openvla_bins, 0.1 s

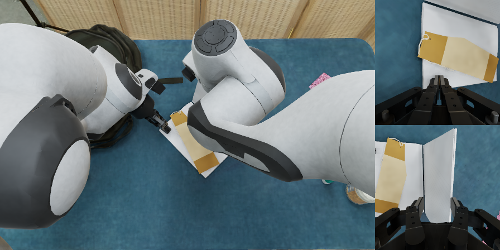R 99 -68 754, 17 21 96, 69 -72 4, 44. L -70 9 872, 49 51 70, 60 38 -70, 1. Camera 834, 0 -39 -92

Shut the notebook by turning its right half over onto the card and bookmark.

128 128 128 129 128 128 133 128 126 124 128 129 128 1
